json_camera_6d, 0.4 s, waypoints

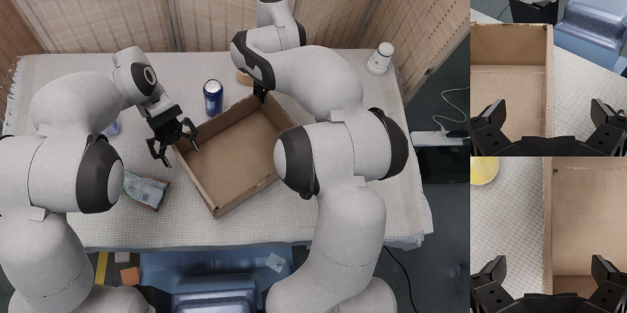R 126 -193 1146, 11 59 80, -82 51 -27, 85. L -152 3 1061, 40 84 37, -82 51 -26, 85. Camera 1121, 2 -40 -92
{"right": {"position": [0.126, -0.193, 1.146], "rotation": [0.568, 0.624, -0.536, -0.816, 0.511, -0.269], "gripper": 0.085}, "left": {"position": [-0.152, 0.003, 1.061], "rotation": [0.403, 0.199, -0.893, -0.821, 0.509, -0.257], "gripper": 0.085}}

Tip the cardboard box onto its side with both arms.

{"right": {"position": [0.128, -0.192, 1.159], "rotation": [0.569, 0.619, -0.542, -0.813, 0.525, -0.252], "gripper": 0.085}, "left": {"position": [-0.148, 0.004, 1.067], "rotation": [0.376, 0.173, -0.910, -0.822, 0.516, -0.241], "gripper": 0.085}}
